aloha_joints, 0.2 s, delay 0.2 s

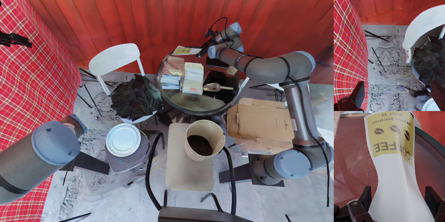R joints -68 -151 -57 -41 129 -42, 804 -198 29, 2 68 -73, 94 -25 -21, 72. L joints -44 -55 -110 -84 70 40, 379 633 429, 49 1 -87, 2 -100 0, 87. Camera -141 -25 946, 44 2 -90, 7 -100 1
[-0.772, -0.952, -1.920, -1.458, 1.226, 0.699, 1.00, -1.181, -2.640, -1.003, -0.715, 2.250, -0.729, 0.82]

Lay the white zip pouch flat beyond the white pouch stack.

[-0.772, -0.952, -1.920, -1.458, 1.226, 0.699, 1.00, -1.181, -2.645, -1.007, -0.701, 2.248, -0.729, 1.00]
